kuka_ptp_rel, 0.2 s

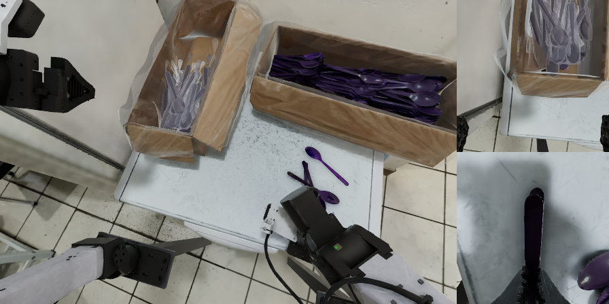R joints 45 83 29 -26 -1 -36, 159 -111 38, 13 13 -98, 98 -18 10, 8. L joints 13 76 98 -84 5 10, 270 322 361, 46 2 -89, 4 -100 -1, 94. Camera 131 -10 613, 31 18 -93, 22 -97 -11

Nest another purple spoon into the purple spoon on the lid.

R: PTP_REL {A1 -0.16, A2 1.70, A3 0.38, A4 0.22, A5 -0.07, A6 -0.26}
R: GRIP(0.0)
